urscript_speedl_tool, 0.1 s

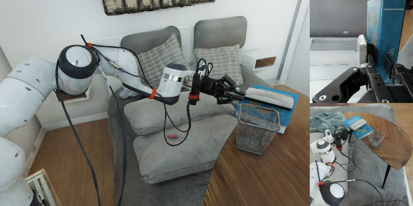R 314 377 642, 76 6 -64, -5 100 4, 22. Camera 391, -3 51 86, 100 7 0

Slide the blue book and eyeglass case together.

speedl(in_tool([-0.001, -0.001, 0.022, 0.00, 0.00, 0.00]), a=5)
rq_move(190)
